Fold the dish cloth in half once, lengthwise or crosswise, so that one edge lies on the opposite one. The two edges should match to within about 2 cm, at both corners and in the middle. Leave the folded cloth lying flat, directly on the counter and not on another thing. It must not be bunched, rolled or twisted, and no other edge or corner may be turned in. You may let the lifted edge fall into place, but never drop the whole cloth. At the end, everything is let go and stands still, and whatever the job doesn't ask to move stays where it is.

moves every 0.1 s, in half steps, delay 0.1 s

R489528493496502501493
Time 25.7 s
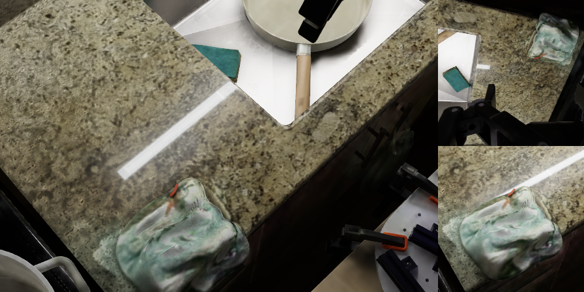C564 R530629355478597489446479419089e650571304

R479554486492504502493
R466578479489504505495
R469566482491504505500
R469570480490504507493
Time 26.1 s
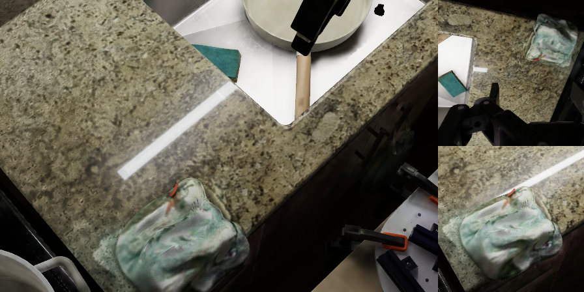C564 R528636354478597486445476420082e649570305

R466570479490504507493
R461580477488506510495
R471562482492504507500
R471566482492504507493
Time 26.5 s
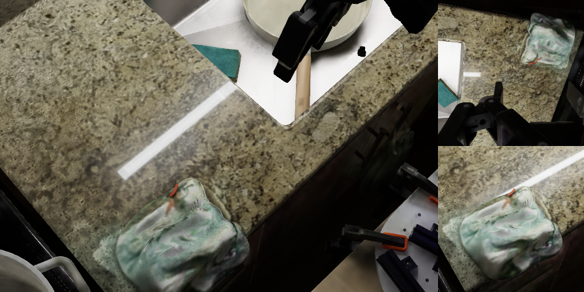C564 R524646351476595481443470423075e646569308

R467570481490504509493
R462580478488504510495
R472564484492502507500
R470566484492502507493
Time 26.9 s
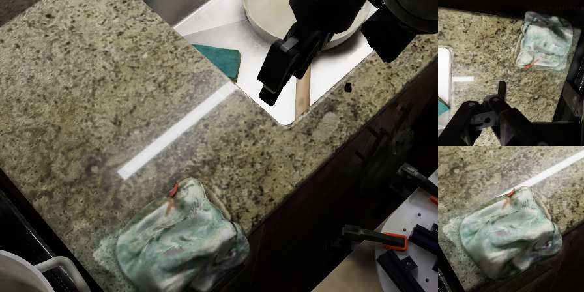C564 R520656348473593477442465426068e643567311

R466570484490502509493
R460580479488504510495
R472564484492502507500
R471568486492502507493
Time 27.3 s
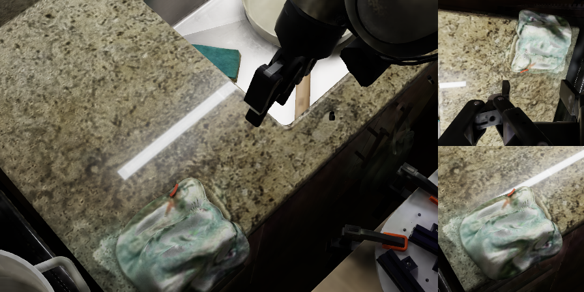C564 R516667345470591472442459429061e637564315

R466570485492504507493
R463580482490504507495
R473564487492504507500
R471568488491504505493
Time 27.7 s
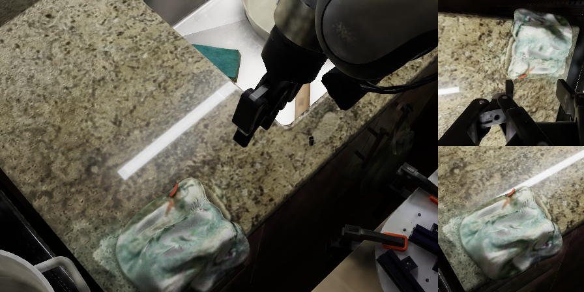C564 R512677342467589468442455433054e629562320

R467572489492504507493
R465576488490504507495
R470564492494502506500
R469558495493502504493
